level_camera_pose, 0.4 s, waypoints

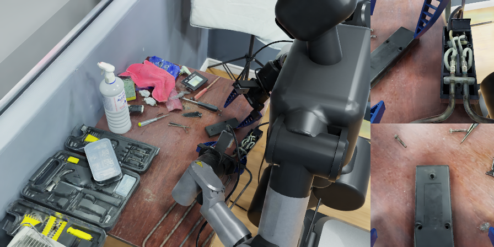R 171 1069 914, -63 74 -24, -36 0 93, 102. L 141 1055 744, 47 50 73, 84 1 -54, 102. Camera 1131, 0 77 63, 100 0 0
R543767479437574476464500593102 L535764436547550573584501446102

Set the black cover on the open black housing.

L541766435552550569580500440102
